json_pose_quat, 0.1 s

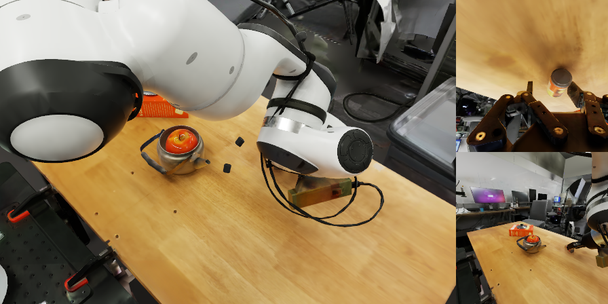R 664 -168 25, 31 57 -76, -88 48 1, 52. Camera 145 -503 701, 48 48 -74, 71 -71 0
{"arm": {"position": [0.664, -0.168, 0.025], "rotation": [0.299, -0.475, 0.808, 0.180], "gripper": 0.052}}

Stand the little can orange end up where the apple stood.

{"arm": {"position": [0.668, -0.169, 0.020], "rotation": [0.300, -0.479, 0.806, 0.178], "gripper": 0.011}}
